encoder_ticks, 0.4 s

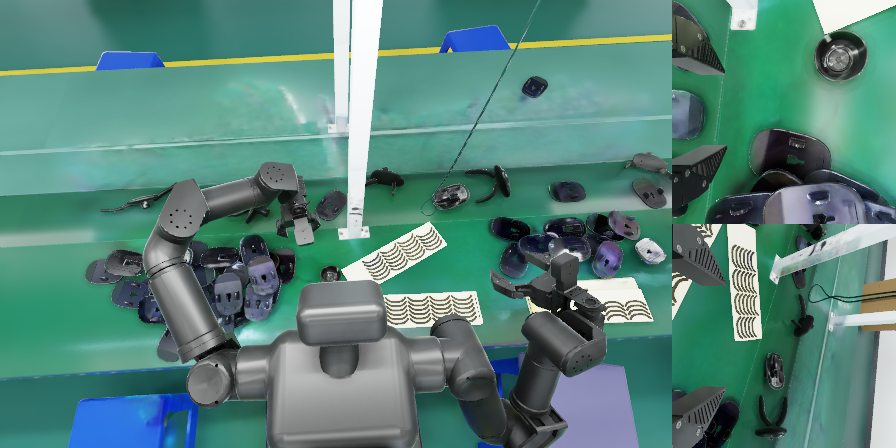R joints 26 -20 -76 -154 0 74 96, 262 -448 256, 74 32 -59, 38 -92 -2, 108. L joints 67 154 53 -89 1 -20 -60, 469 101 94, 12 1 -99, -16 99 -1, 78. Camera -106 6 1226, 46 -2 -89, -6 -100 -1
2347,1815,1183,301,2046,2894,3142,108,2812,3802,2647,1030,2056,1820,1368,78

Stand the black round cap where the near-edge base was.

2347,1815,1183,301,2046,2894,3142,108,2802,3811,2673,824,2168,2031,1334,79
